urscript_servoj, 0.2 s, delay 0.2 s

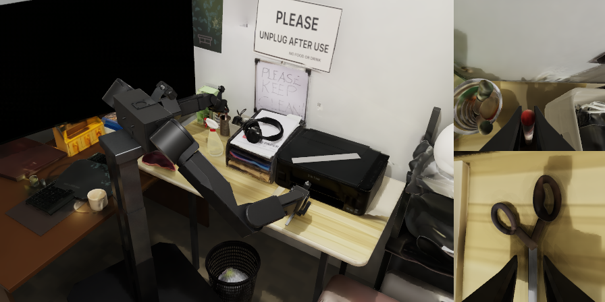R joints -28 42 33 -64 -60 22 59, 478 -342 25, 27 35 -90, 39 -89 -22, 29. L joints 42 -30 -27 57 54 21 -39, 652 387 131, 74 6 -67, 29 -93 24, 14. Camera -548 -1258 1255, 49 67 -56, 81 -59 0
servoj([-0.4922, 0.7315, 0.5681, -1.1119, -1.0388, 0.3848, 1.0237]) # right
rq_move(181) # right
servoj([0.7364, -0.5235, -0.4774, 0.9986, 0.9503, 0.3592, -0.6735]) # left
rq_move(220) # left

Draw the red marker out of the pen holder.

servoj([-0.4908, 0.7315, 0.5723, -1.1119, -1.0388, 0.3848, 1.0237]) # right
rq_move(177) # right
servoj([0.7301, -0.5273, -0.4757, 1.0056, 0.9544, 0.3602, -0.6739]) # left
rq_move(255) # left
